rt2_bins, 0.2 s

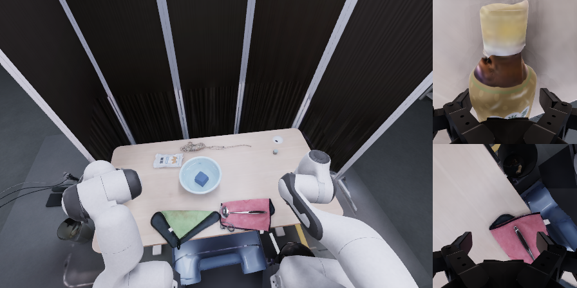R 325 -330 258, 1 0 -100, -86 52 -1, 85. L 502 614 24, 23 35 -91, -83 56 0, 85. Camera -59 37 1149, 62 -2 -78, -3 -100 0

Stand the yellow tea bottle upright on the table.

0 128 128 128 128 128 128 1 128 128 128 128 128 128 0
